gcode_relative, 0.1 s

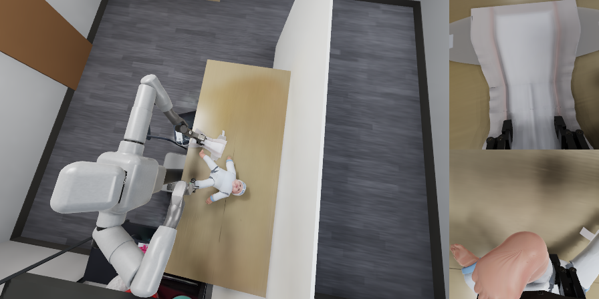R 282 -5 224, 0 0 -100, -19 98 0, 53. L 252 347 38, 58 -11 -81, -21 -98 -1, 49. Camera 474 131 1166, -3 15 -99, 99 16 0

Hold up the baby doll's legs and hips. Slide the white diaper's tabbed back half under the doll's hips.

T1 G91 G1 X0.0 Y0.0 Z0.0 A0.0 B0.0 C0.0 S29.9
T2 G91 G1 X-0.8 Y-5.1 Z-0.5 A0.0 B0.0 C0.0 S36.1
